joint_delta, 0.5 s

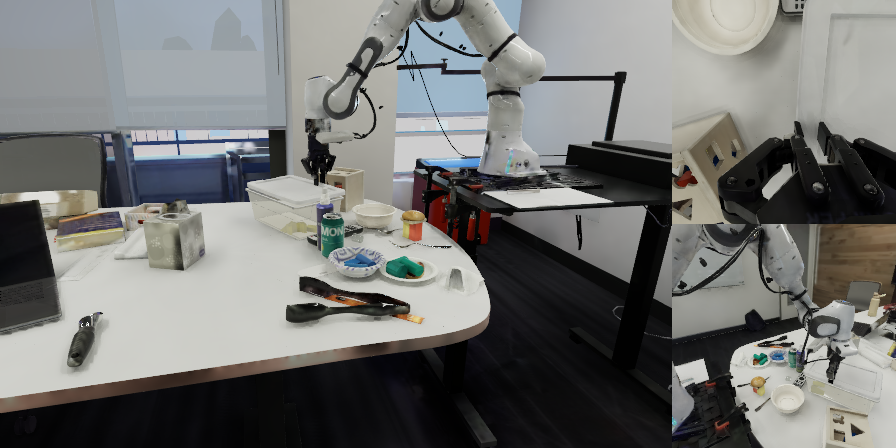R joints -1 41 -12 -109 13 148 40, 604 -138 147, -1 1 -100, 89 45 -1, 23. Camera 854 1323 476, -20 -93 -31, -98 21 0

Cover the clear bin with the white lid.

R501506501507505508496477
